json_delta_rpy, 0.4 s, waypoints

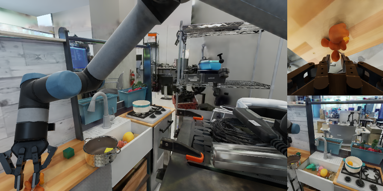R 679 299 59, -27 37 -89, -67 -73 -10, 24. Camera 260 453 373, 41 -88 -23, -91 -42 0

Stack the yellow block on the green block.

{"arm": {"position": {"x": -10.9, "y": -71.3, "z": 40.0}, "rotation": {"roll": -5.4, "pitch": -4.8, "yaw": 18.1}, "grip": 0.62}}
